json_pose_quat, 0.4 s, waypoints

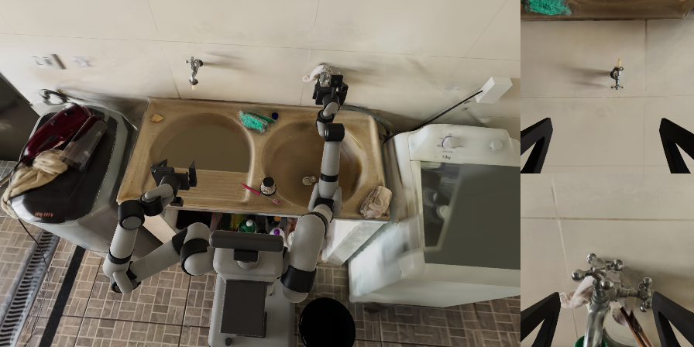R 662 -248 335, 100 4 -3, 4 -100 1, 74. L 279 251 318, 93 -1 -37, 1 100 1, 89. Camera -200 -42 1182, 47 3 -88, 6 -100 0
{"right": {"position": [0.662, -0.248, 0.335], "rotation": [0.012, -0.718, -0.016, -0.696], "gripper": 0.074}, "left": {"position": [0.279, 0.251, 0.318], "rotation": [0.561, 0.009, 0.828, 0.002], "gripper": 0.089}}

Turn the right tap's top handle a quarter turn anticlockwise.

{"right": {"position": [0.706, -0.241, 0.341], "rotation": [0.017, -0.712, -0.027, -0.701], "gripper": 0.060}}
